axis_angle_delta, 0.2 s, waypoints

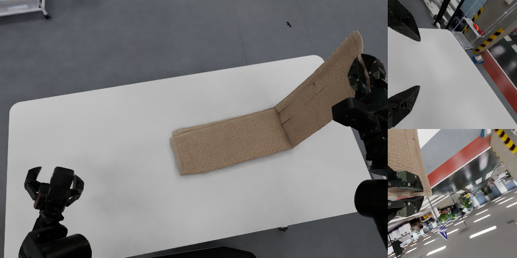R 573 -490 389, 97 -19 -16, 5 -50 87, 10. L 501 350 77, 76 16 -63, -25 -83 -50, 95. Camera 222 -36 999, 36 -5 -93, -14 -99 0

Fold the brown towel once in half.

right position: -0.3 3.1 1.0; rotation: -0.91 -0.07 0.40 3.0; gripper: 0.0
